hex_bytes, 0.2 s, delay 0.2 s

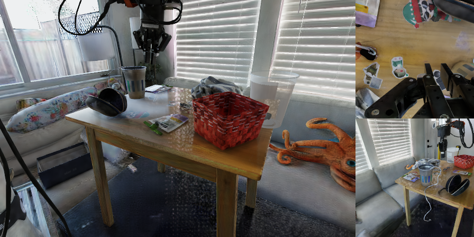R -93 64 655, -13 99 -4, -90 -10 41, 19. Camera 226, -1 39 92, 100 2 0

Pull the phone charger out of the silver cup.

79C9657CB7EC85F913D59
